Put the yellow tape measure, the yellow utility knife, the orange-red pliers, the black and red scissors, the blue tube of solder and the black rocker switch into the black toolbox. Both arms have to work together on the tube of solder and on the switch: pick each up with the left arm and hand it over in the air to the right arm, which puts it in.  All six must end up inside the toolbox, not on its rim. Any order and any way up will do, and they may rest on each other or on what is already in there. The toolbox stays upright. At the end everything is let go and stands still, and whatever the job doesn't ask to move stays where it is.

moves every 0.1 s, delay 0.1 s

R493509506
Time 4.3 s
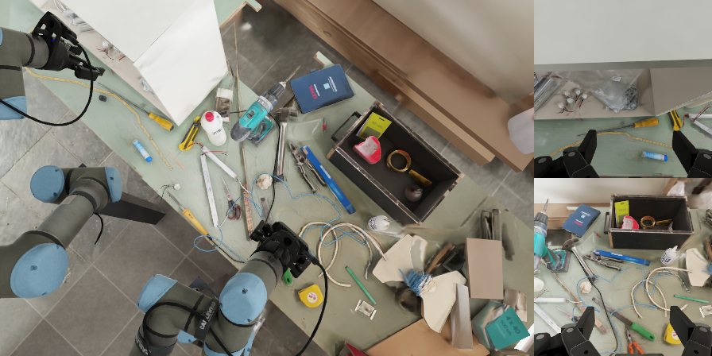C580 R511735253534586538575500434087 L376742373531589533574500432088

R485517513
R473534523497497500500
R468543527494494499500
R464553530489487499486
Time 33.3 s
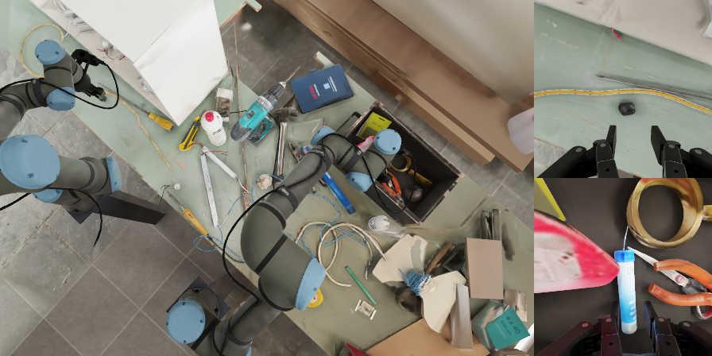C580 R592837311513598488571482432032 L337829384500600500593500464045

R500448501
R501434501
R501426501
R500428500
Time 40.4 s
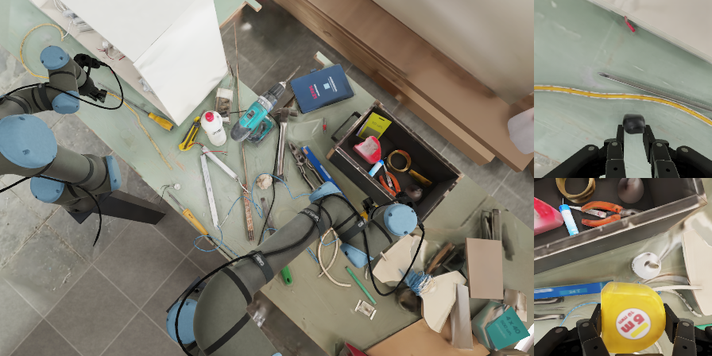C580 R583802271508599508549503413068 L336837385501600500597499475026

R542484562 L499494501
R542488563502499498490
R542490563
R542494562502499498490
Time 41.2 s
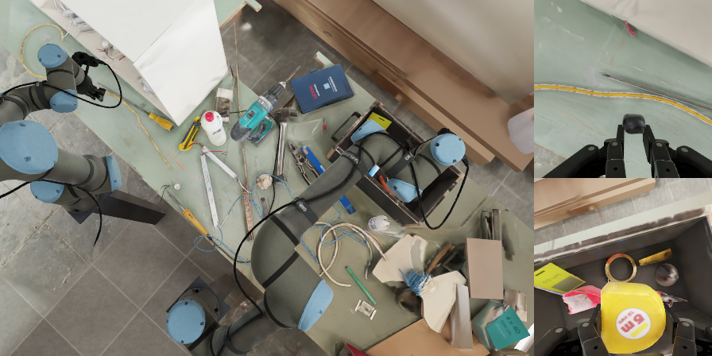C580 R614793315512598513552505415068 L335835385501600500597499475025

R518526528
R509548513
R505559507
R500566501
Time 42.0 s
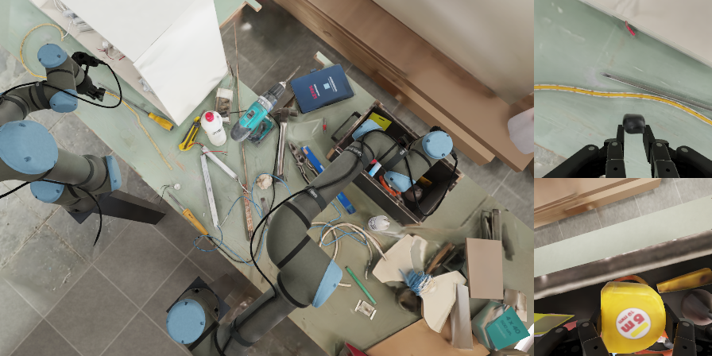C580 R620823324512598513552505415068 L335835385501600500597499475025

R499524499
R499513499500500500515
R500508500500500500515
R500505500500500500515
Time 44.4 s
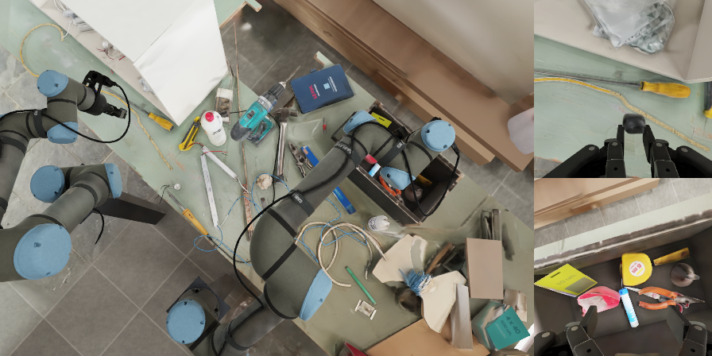C580 R604794321511599511551504414079 L370815360527596509588479457025

R428476485499505502491 L569486465511513481490
R427477485498505503483 L568486464512513481490
R427478485498506503491 L569485463513513481490
R426479485498506503485 L566486464514512481490
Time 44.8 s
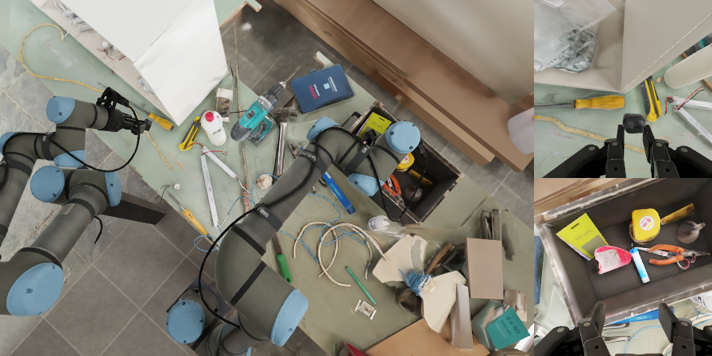C580 R578787316508599508545504411062 L395809348551584516573467439025

R426480484498506503493 L564486466515512482490
R427479485497506503494 L555489470513509484490
R426479484497507503500 L549490473512508486490
R426480485498506502500 L543492475510506488490
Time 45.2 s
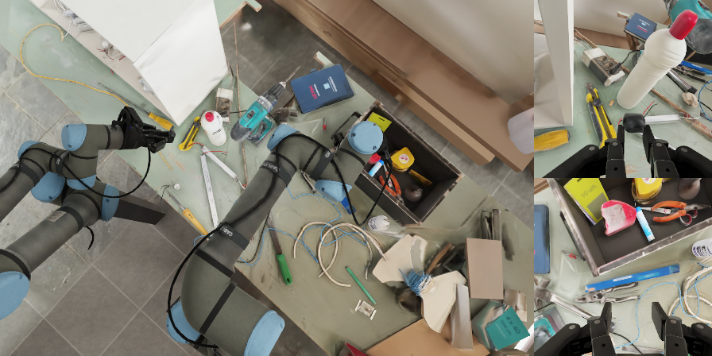C580 R551780310504600504538502407051 L417803336571567522556466424025

R426481484498506502500 L542492476511506489490
R426482484498505502500 L543493476511506489490
R426482484498505502500 L544493477511506488490
R434483486499503502500 L551491474513506487490
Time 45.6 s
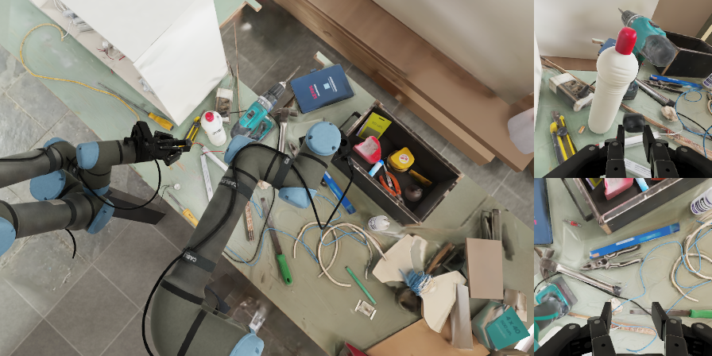C580 R524774305502600501531500405051 L433800328582552525545470416025

R442485488499502501500 L556488471515505486490
R463496492 L564487467517505485490
R477508495 L566487467517504485490
R493509498 L568487466516504486490
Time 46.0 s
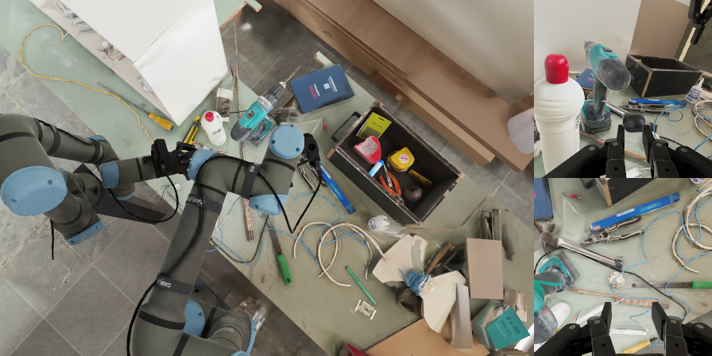C580 R505771301500600499529499404051 L454795318591531527534480408025

R497503499 L568487466515503487490
R500498500 L568487467514502488490
R500498500 L569487468514501489490
L568489475511501491490
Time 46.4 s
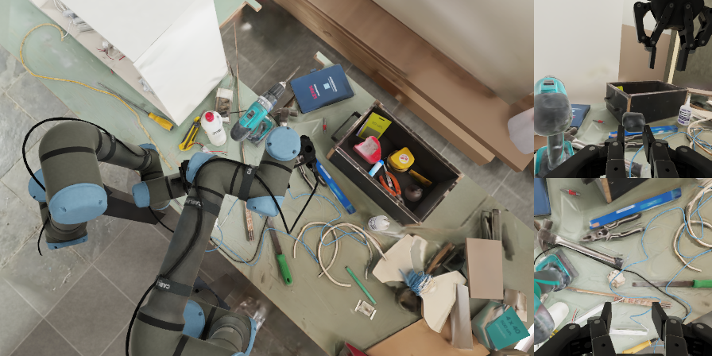C580 R504773301500600499529499404051 L479789306595509528529493405025

L568491481508501493490
L555496492503500497490
L542499498
L520502502
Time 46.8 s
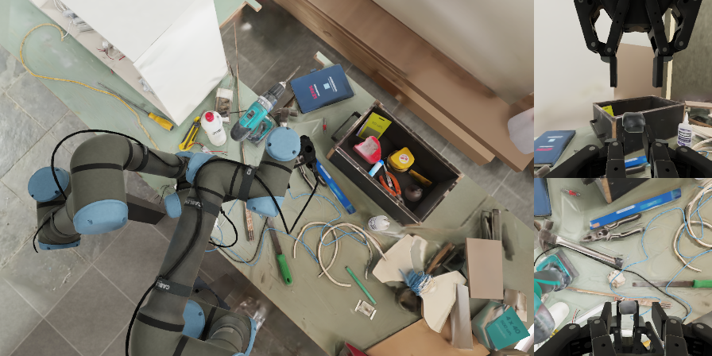C580 R504772300501600500529500404051 L502786300596499528528500404025

L509502500
L500502499
L500502499
L500502499
L500502499
L500502499
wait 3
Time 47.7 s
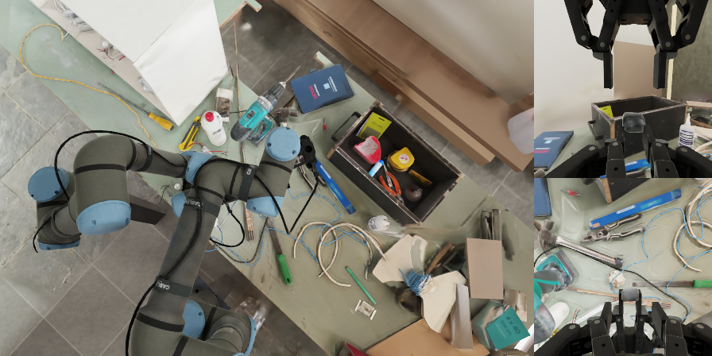C580 R504772301501600500529500404051 L505786301596500528528500404025

hold
R498508499
R497516498
R497522498
R499522499
R499517499
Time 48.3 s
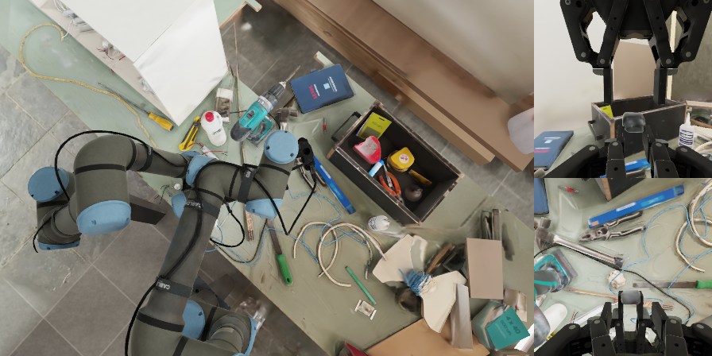C580 R503777300501600500529500404051 L505786301596500528528500404025

R500514499
R500508499500501501460
R500506500500501501460
R499504499500501501460
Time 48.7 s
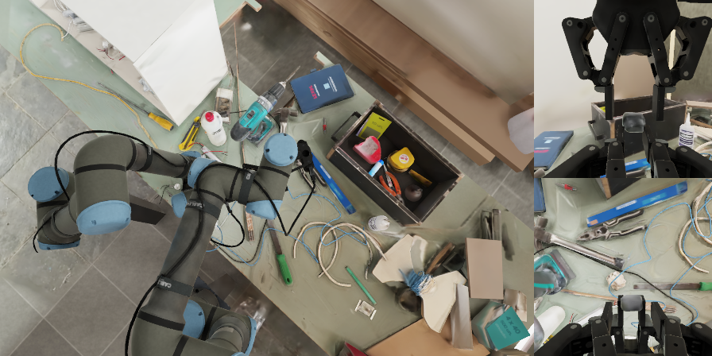C580 R503781300500600501528500404041 L505786301596500528528500404024

R500503500499500500468
R500502499499500500475
R500502499499500500475
R500502499500500500475
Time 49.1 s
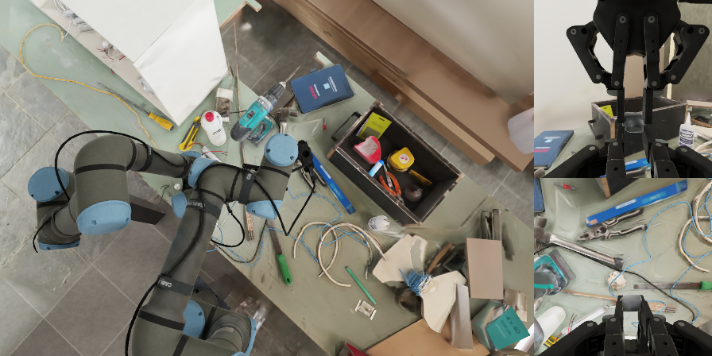C580 R503781300500600500528500404025 L505787301596500528528499404024

hold
hold
hold
hold
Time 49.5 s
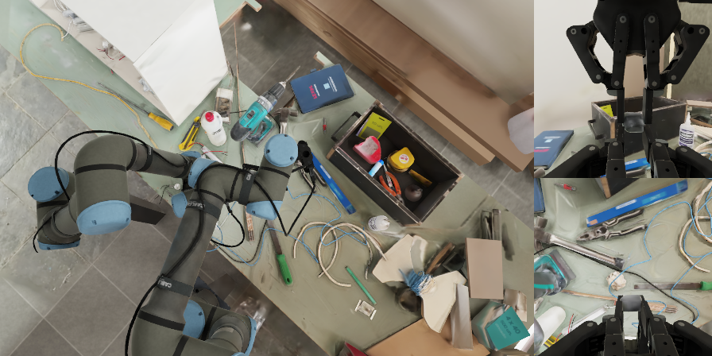C580 R503781300500600501528501404025 L505787301596500528528500404024

hold
L499499500500500500520
L498499500500500500520
L498499500500500500520
L499499500500500500514
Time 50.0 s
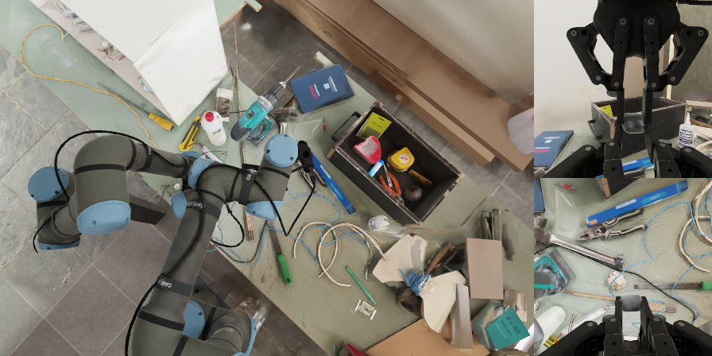C580 R503781300500600501528500404025 L505786300596500528528500404037

L487500497
L473501493
R510494504 L453501483500500501500
R520486507 L442501476500500503500
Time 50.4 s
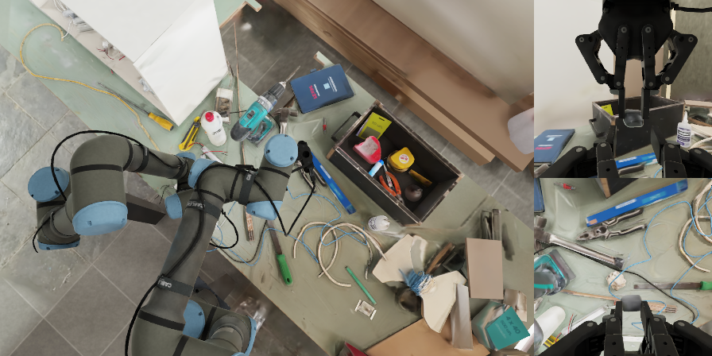C580 R503782300500600500528500404025 L499786299596500528528500404044

R540488514500497501490 L435501465498499508500
R552496517501495502490 L435501461496497513500
R564506522503491503490 L436501456494496518500
R566509524504489504490 L436502457494496520500
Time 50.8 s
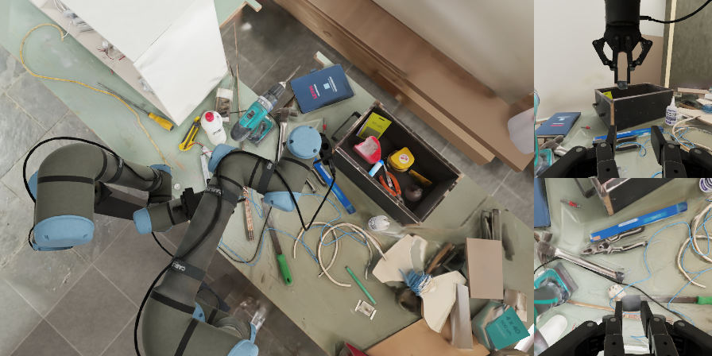C580 R518779305499600501532501405025 L476787286595512530530500405044

R568513525505486504490 L436502456494497522500
R568513525505485504490 L437502456493496523500
R568515524505485504490 L438501457493496523500
R568515524505486504490 L440501459493496523500
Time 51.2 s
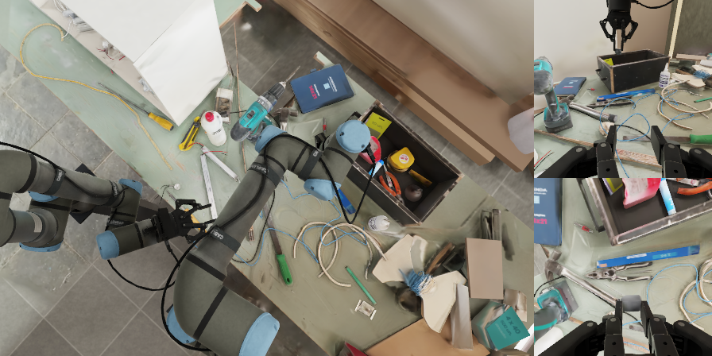C580 R543783314493600506547509412025 L453787270586540532534501406044

R564516523505488503490 L441502460494496522500
R561515522505489502490 L441501459494496521500
R551520519503492502490 L439501457494496520500
R543524515502495502490 L437501456494497519500
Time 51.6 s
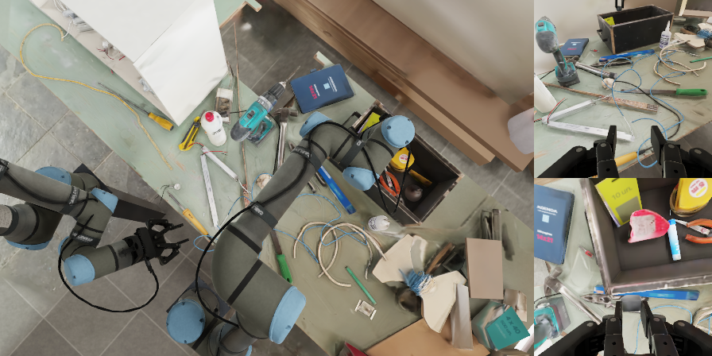C580 R566789322489599511559516421025 L431788255570564531538504408044

R526541509 L438500456495497516500
R516552505 L439501458496498513500
R505563502 L452500467498499507500
R502563501 L464500476
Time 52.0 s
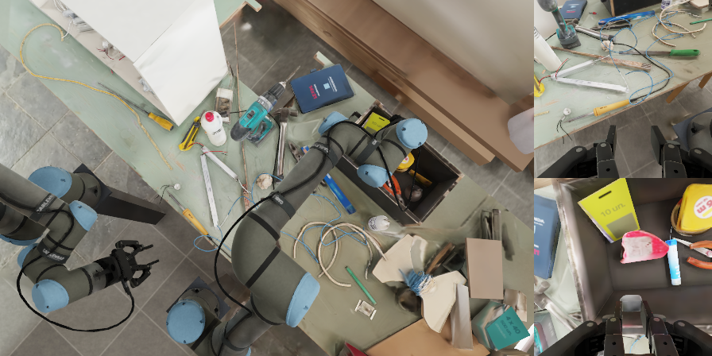C580 R576804325487598512561517423025 L409788239555578529540506409044

R499560500 L483500489
R499556501 L493500496
R499546501
R500539501
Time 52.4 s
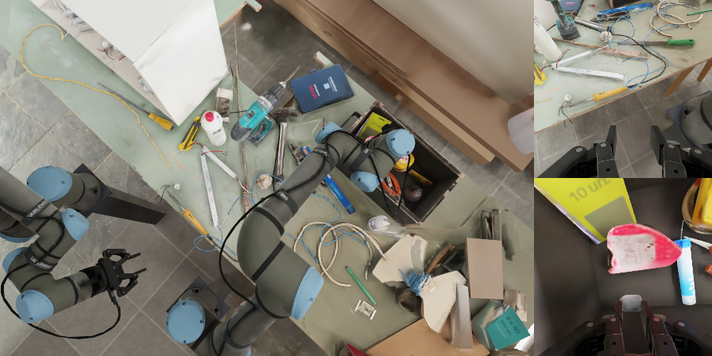C580 R576825325487598512561517423025 L402788235554579528540506408044

R500526500
R500520500
R499510500500500500514
R499506500500500500514
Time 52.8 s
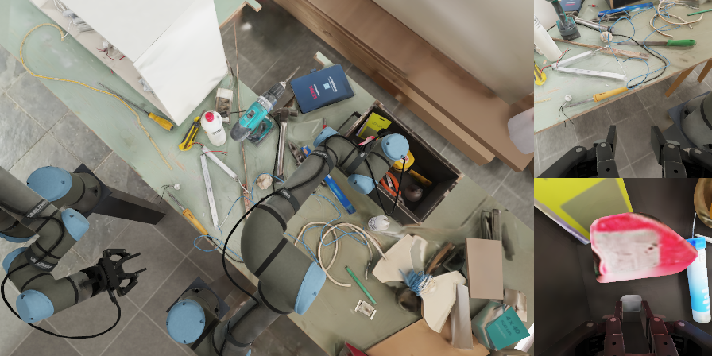C580 R576834325487598512561517423025 L402788235554579529540506408044

R499502500500500500514
R500501501500500500507
hold
hold
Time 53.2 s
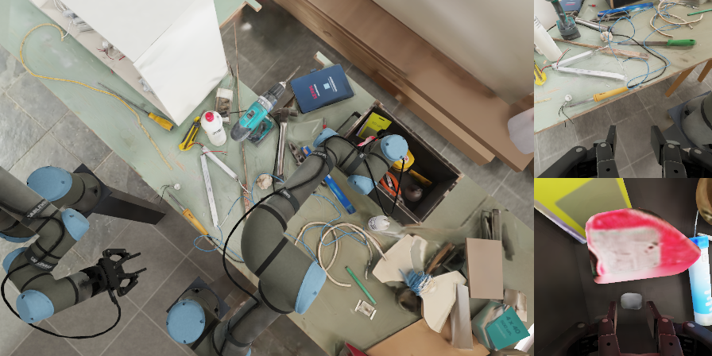C580 R576835325487598512561517423039 L402788235554579529540506409044

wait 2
R500486500
R500472500
R500446500
R500432501
R500424501
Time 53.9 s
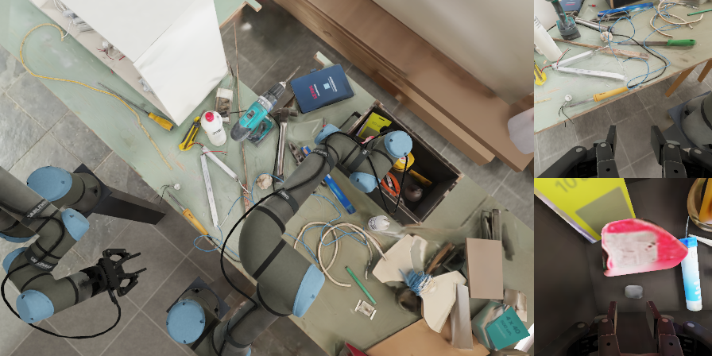C580 R576824325487598511561517423039 L402788235554579529540506409044

R500428500
R489444497
R478460495
R455482490502498498500
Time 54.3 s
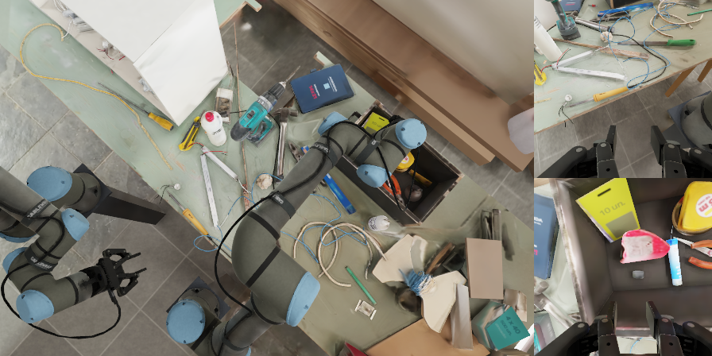C580 R574801325487598511561517423039 L402788235554579529540506409044

R442494488503497497500
R428504484503496496507
R427506485503496496507
R425509485504496495512
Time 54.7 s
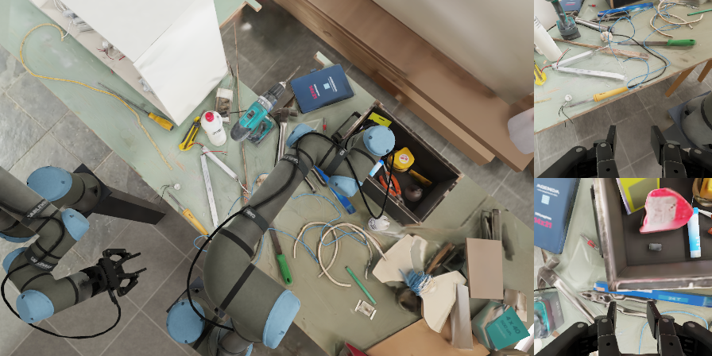C580 R552800320490599514565517426043 L402788235554579529540506409044

R426510486505495495506
R426511486505495494511
R427511486505494494506
R426512488505494493507
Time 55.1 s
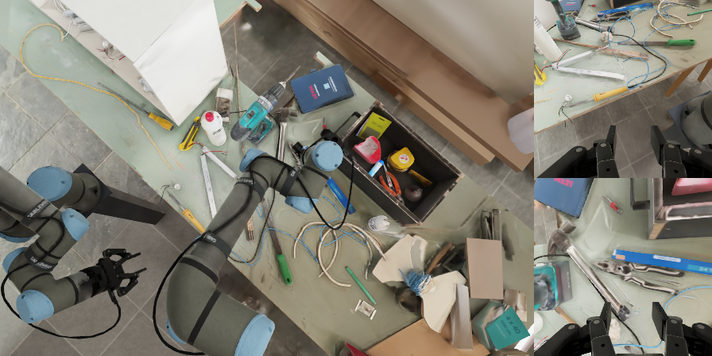C580 R525804315495598518570516431055 L402788235554579529540506409044

R426513490505494493500
R425513495505494493500
R426512498505494493500
R426511507505493493500
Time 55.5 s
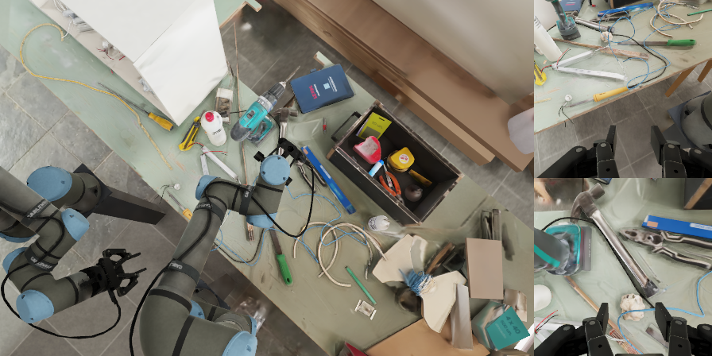C580 R498809312502597524577514437059 L402788235554579529540506409044

R426510513505493492500
R427509522504494493500
R428508525504494493500
R430508530504494493500
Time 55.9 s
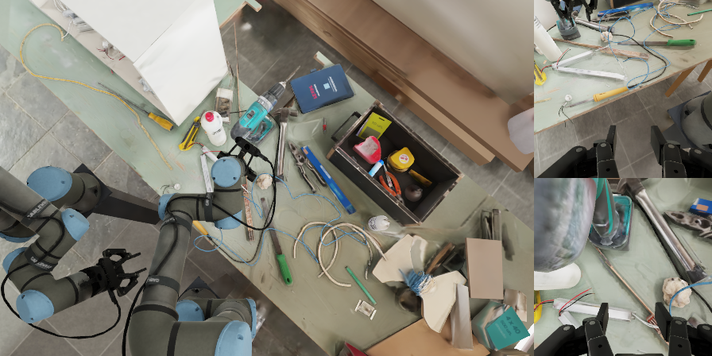C580 R471813318509595530583510445059 L402788235554579529540506409044

R430510531504494493500
R431510533503495493500
R432509535503496494500
R437508541502496495500
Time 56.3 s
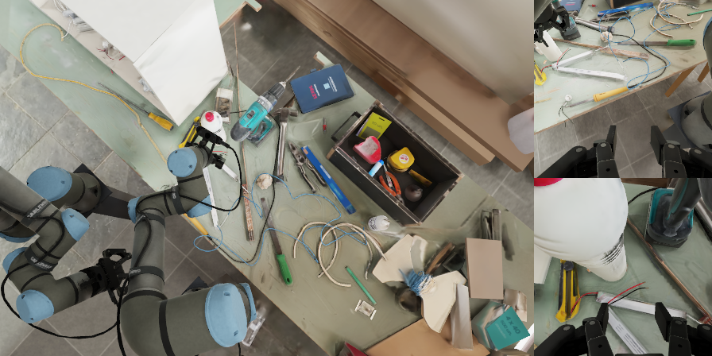C580 R446817329515593534587504451059 L402788235554579529540506409044

R441508547502496495500
R458511549501497496500
R472516547501498497500
R490522532
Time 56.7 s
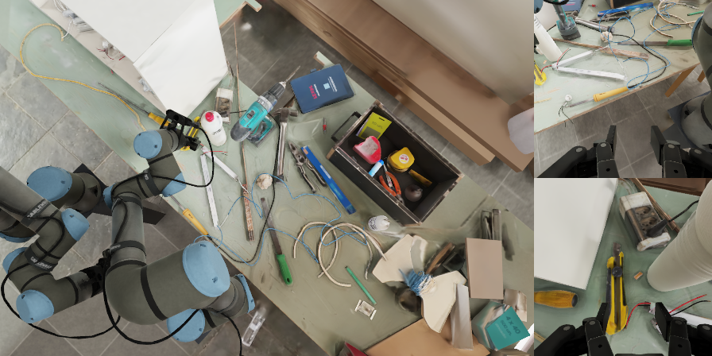C580 R426820346519591537589500455059 L402788235554579529540506409044

R496526519
R501518505
R500508502
hold
